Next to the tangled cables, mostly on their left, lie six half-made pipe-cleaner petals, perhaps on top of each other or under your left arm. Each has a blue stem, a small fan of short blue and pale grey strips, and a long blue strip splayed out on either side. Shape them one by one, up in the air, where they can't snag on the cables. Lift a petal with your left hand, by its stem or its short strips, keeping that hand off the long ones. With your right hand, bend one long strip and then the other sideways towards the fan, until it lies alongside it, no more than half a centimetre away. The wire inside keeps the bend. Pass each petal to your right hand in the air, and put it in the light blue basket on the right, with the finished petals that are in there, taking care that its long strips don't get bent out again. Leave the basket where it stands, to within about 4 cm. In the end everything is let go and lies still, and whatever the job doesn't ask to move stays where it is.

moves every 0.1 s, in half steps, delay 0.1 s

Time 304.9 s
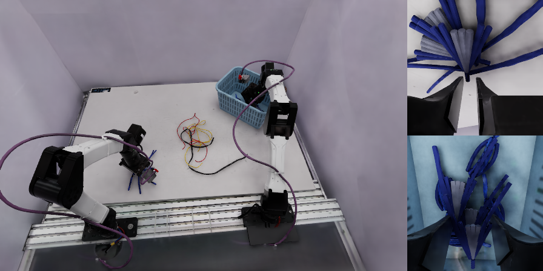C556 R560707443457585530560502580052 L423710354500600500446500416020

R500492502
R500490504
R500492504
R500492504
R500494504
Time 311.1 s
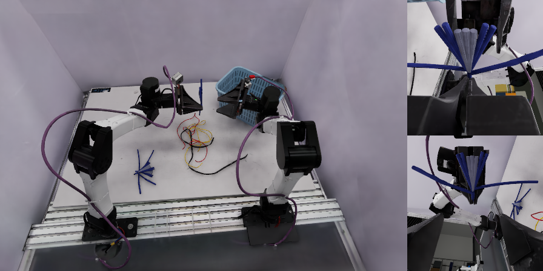C556 R513650393404495528500598520081 L498650391599505514508402481003

R489500517491510509500 L517504513499496492497
R494502522493512507500 L511504511502496494497
R496504524494512505500 L507504511504498496497
R496506524494510503500 L507504509504498496497
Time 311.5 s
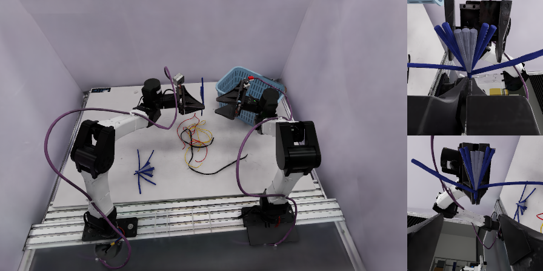C556 R512649392404493528498598519081 L500650392599503516506401485003

R496506524494510503500 L507504507506498497497
R496506522494508503500 L507504507506500497497
R499508518494506503500 L506502504
R499508514496504502500
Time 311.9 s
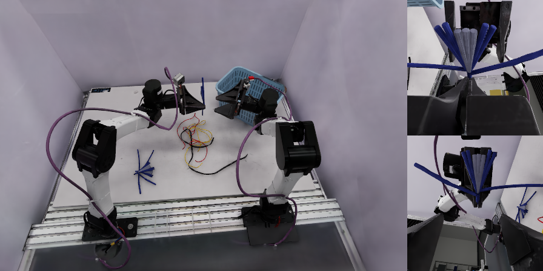C556 R511648393405492531497598518081 L500650392599502517505401484003

R501508510
R500506504 L500494500
L498494500
L498494500
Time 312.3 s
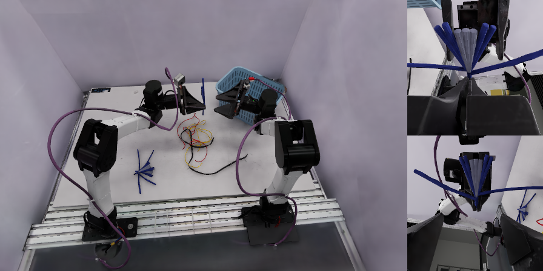C556 R511650395406492533497599516081 L501651393599501516504402483003

L498496500
L498496500
L498496500
L498496500
L500496500
L500496500
L500496500
L500496500
L500496500
L500496500
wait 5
R486500501
R472502500504500500500
R460504499
R456504502
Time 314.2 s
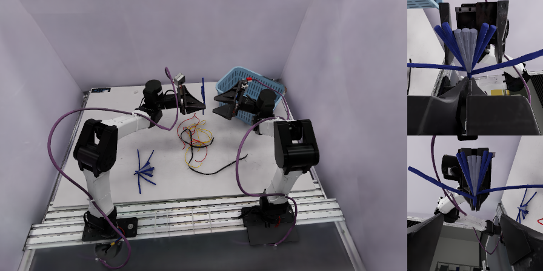C556 R510650394405492531497599516081 L501650393599501516504402482003

R459500507502508500500
R461500509502510500500
R467500515488510499500
R472498522476510496500
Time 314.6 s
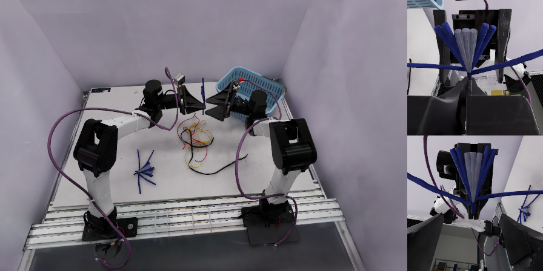C556 R501651392405492529497598518081 L501650393599501516504402482003

R486496529462510495500
R493492532454510492500
R500492530449508492500
R502492524445506491500
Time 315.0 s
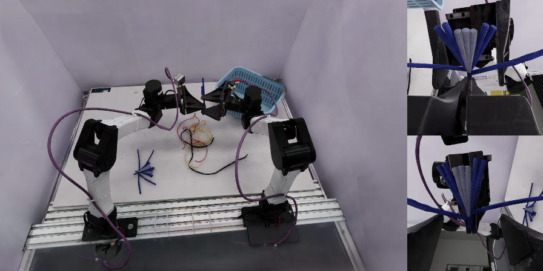C556 R498652395405499531500600504081 L501651393599501516504402483003

R502492520443506491500
R503494516439506491500
R505496514437506491495
R505498512435506491495
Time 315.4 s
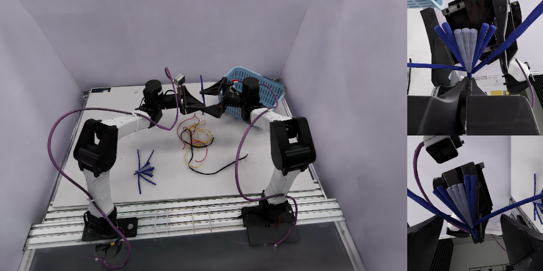C556 R497651399405510531504598481080 L501651393599501516504402483003

R505502506448504494495
R506508502462504497500
R508514501474504498500
R506512500480504498500
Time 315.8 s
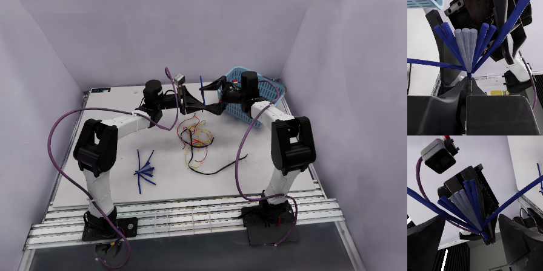C556 R497650400406518530507593464075 L501651393599501516504402483003

R506508502486504499500
R505502512502504502500
R502496522520504506500
R499492532536502507500
